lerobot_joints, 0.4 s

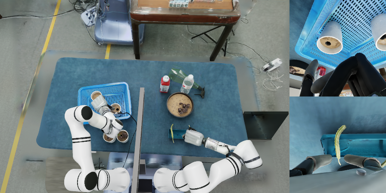R joints 23 -72 -7 -67 -136 74 -35, 267 -300 71, 38 -10 -92, 9 99 -7, 24, tips -5 100 115, -19 116 147, -21 81 87, -36 80 73, -52 81 66. L joints -91 -76 -5 -108 -47 83 16, 433 220 160, 33 -41 -85, 70 71 -7, 86, tips 5 73 140, 15 149 148, 23 71 93, 31 80 72, 46 87 62. Camera 16 -29 1314, 38 2 -93, 1 -100 -2
{"right_j1.pos": 23.2, "right_j2.pos": -71.7, "right_j3.pos": -7.1, "right_j4.pos": -66.9, "right_j5.pos": -136.4, "right_j6.pos": 73.8, "right_j7.pos": -34.7, "right_grip.pos": 25, "right_thumb_x.pos": -5.0, "right_thumb_y.pos": 99.5, "right_thumb_z.pos": 115.3, "right_index_x.pos": -19.0, "right_index_y.pos": 116.3, "right_index_z.pos": 146.6, "right_middle_x.pos": -20.7, "right_middle_y.pos": 80.5, "right_middle_z.pos": 86.9, "right_ring_x.pos": -36.1, "right_ring_y.pos": 80.0, "right_ring_z.pos": 72.8, "right_little_x.pos": -52.3, "right_little_y.pos": 80.6, "right_little_z.pos": 66.3, "left_j1.pos": -91.1, "left_j2.pos": -76.1, "left_j3.pos": -5.2, "left_j4.pos": -107.9, "left_j5.pos": -47.2, "left_j6.pos": 82.9, "left_j7.pos": 15.7, "left_grip.pos": 90, "left_thumb_x.pos": 5.3, "left_thumb_y.pos": 72.9, "left_thumb_z.pos": 140.2, "left_index_x.pos": 15.1, "left_index_y.pos": 148.7, "left_index_z.pos": 147.5, "left_middle_x.pos": 22.9, "left_middle_y.pos": 70.6, "left_middle_z.pos": 92.6, "left_ring_x.pos": 30.7, "left_ring_y.pos": 80.4, "left_ring_z.pos": 72.1, "left_little_x.pos": 46.3, "left_little_y.pos": 87.4, "left_little_z.pos": 62.0}

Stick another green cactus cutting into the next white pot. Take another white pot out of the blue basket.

{"right_j1.pos": 23.2, "right_j2.pos": -71.7, "right_j3.pos": -7.1, "right_j4.pos": -66.9, "right_j5.pos": -136.4, "right_j6.pos": 73.8, "right_j7.pos": -34.7, "right_grip.pos": 25, "right_thumb_x.pos": -4.9, "right_thumb_y.pos": 99.8, "right_thumb_z.pos": 114.7, "right_index_x.pos": -18.9, "right_index_y.pos": 115.5, "right_index_z.pos": 146.3, "right_middle_x.pos": -20.7, "right_middle_y.pos": 80.5, "right_middle_z.pos": 86.9, "right_ring_x.pos": -36.1, "right_ring_y.pos": 80.0, "right_ring_z.pos": 72.8, "right_little_x.pos": -52.3, "right_little_y.pos": 80.6, "right_little_z.pos": 66.2, "left_j1.pos": -101.4, "left_j2.pos": -99.9, "left_j3.pos": -13.4, "left_j4.pos": -72.8, "left_j5.pos": -72.1, "left_j6.pos": 97.5, "left_j7.pos": 17.8, "left_grip.pos": 98, "left_thumb_x.pos": 5.2, "left_thumb_y.pos": 73.8, "left_thumb_z.pos": 139.7, "left_index_x.pos": 15.1, "left_index_y.pos": 148.7, "left_index_z.pos": 147.5, "left_middle_x.pos": 22.9, "left_middle_y.pos": 70.6, "left_middle_z.pos": 92.6, "left_ring_x.pos": 30.7, "left_ring_y.pos": 80.4, "left_ring_z.pos": 72.1, "left_little_x.pos": 46.3, "left_little_y.pos": 87.4, "left_little_z.pos": 62.0}
